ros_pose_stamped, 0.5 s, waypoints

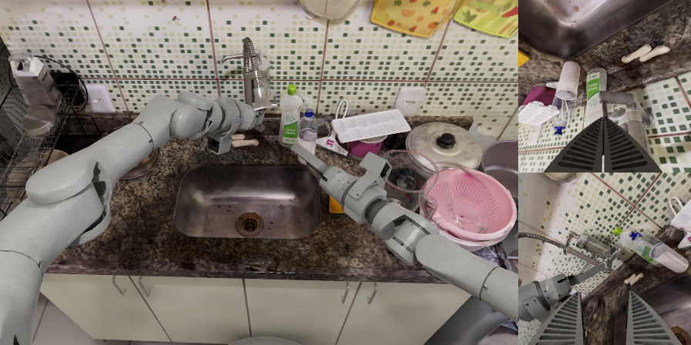R 643 -97 261, 79 56 -24, 12 -53 -84, 68. L 819 19 228, 67 -39 -63, 52 86 2, 0. Camera -15 -29 1030, 62 4 -79, 3 -100 -3
right_pose: {position: {x: 0.6427, y: -0.0965, z: 0.2612}, orientation: {x: -0.769, y: 0.169, z: -0.415, w: 0.456}}
right_gripper: {position: 0.0681}
left_pose: {position: {x: 0.8187, y: 0.0188, z: 0.2275}, orientation: {x: 0.246, y: 0.870, z: -0.107, w: 0.414}}
left_gripper: {position: 0.0000}

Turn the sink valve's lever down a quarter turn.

right_pose: {position: {x: 0.6424, y: -0.0964, z: 0.2609}, orientation: {x: -0.768, y: 0.170, z: -0.415, w: 0.457}}
right_gripper: {position: 0.0695}
left_pose: {position: {x: 0.7991, y: 0.0361, z: 0.2103}, orientation: {x: 0.242, y: 0.873, z: -0.110, w: 0.409}}
